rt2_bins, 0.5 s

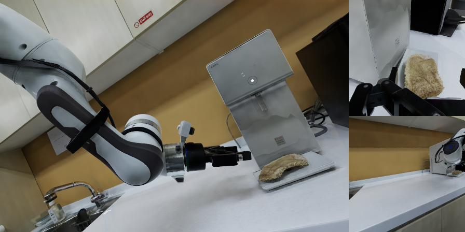R 538 -237 122, 37 -86 -36, -92 -40 0, 84. Camera 43 -295 283, 93 37 3, 34 -83 -44

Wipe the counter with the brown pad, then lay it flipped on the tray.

0 128 128 128 128 128 128 1
